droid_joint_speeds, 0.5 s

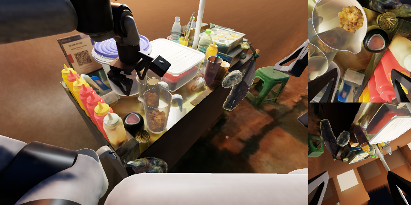R joints 47 64 125 -146 24 -42 -82, 320 -248 339, 78 2 -63, 29 88 39, 89. L joints 31 128 90 -136 48 30 -85, 408 126 248, 3 -1 -100, -89 45 -3, 82. Torso joints 679. Base. Camera 65 60 516, 70 1 -71, 1 -100 0

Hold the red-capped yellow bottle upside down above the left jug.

[0.00, 0.00, 0.00, 0.00, 0.00, 0.00, 0.00, 0.01, -0.01, -0.20, -0.23, 0.21, -0.28, -0.37, -0.22, 0.00, 0.000, 0.000, 0.000, 0.000]
